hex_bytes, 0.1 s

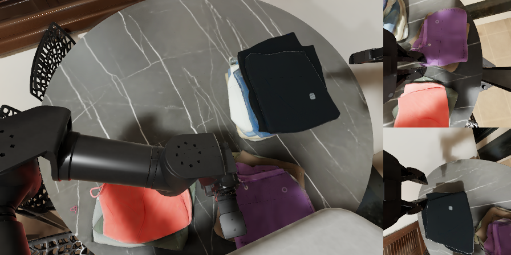R 450 534 442, -14 87 47, -99 -8 -15, 45. L 77 724 130, 8 100 -3, -98 8 -20, 9. Camera 844, 0 91 42, 100 0 0

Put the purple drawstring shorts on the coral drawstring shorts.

80080080080080080080E7AA8BC7057F581686DFFF
